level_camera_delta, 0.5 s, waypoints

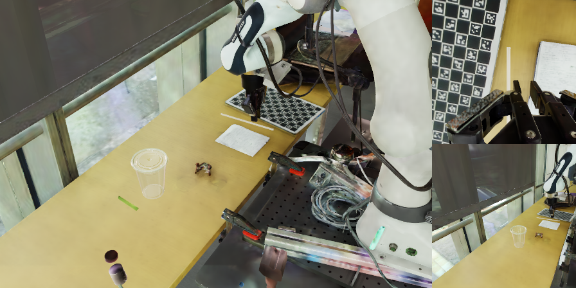R 132 883 1265, 13 99 -5, -47 1 -88, 21. Camera 936, 0 62 78, 100 0 0

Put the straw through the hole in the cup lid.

R501528524500499504501
